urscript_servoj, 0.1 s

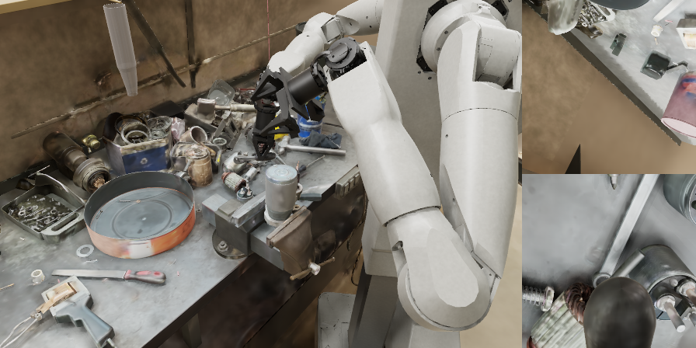R joints -56 -48 83 118 38 22 69, 432 -60 148, 9 20 -97, -5 98 20, 21. L joints 11 57 -11 -154 -60 -4 91, 404 210 431, 79 -3 -61, -30 84 -44, 89. Camera 322 976 833, 9 -80 -59, -99 -11 0
servoj([-0.9763, -0.8447, 1.4450, 2.0554, 0.6598, 0.3867, 1.2085]) # right
rq_move(196) # right
servoj([0.1977, 0.9883, -0.1910, -2.6879, -1.0485, -0.0777, 1.5821]) # left
rq_move(3) # left

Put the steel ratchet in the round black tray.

servoj([-0.9873, -0.7595, 1.4238, 1.9777, 0.6172, 0.2620, 1.2778]) # right
rq_move(255) # right
